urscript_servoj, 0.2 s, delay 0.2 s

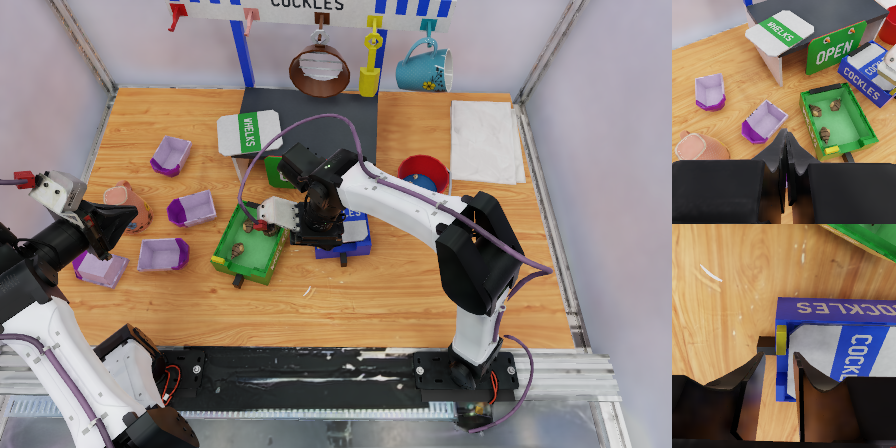R joints 48 108 86 -58 -11 -48, 243 -27 87, -4 26 -96, 99 12 -1, 25. L joints 43 37 46 -46 70 37, 215 294 260, 84 -50 -22, -52 -86 -1, 0. Camera -112 -39 855, 46 -1 -89, 0 -100 2
servoj([0.8319, 1.8781, 1.4926, -1.0091, -0.1952, -0.8434]) # right
rq_move(180) # right
servoj([0.7561, 0.6497, 0.7957, -0.8015, 1.2260, 0.6397]) # left
rq_move(255) # left

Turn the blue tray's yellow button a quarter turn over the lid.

servoj([0.8423, 1.9030, 1.4731, -0.9548, -0.1826, -0.8191]) # right
rq_move(178) # right
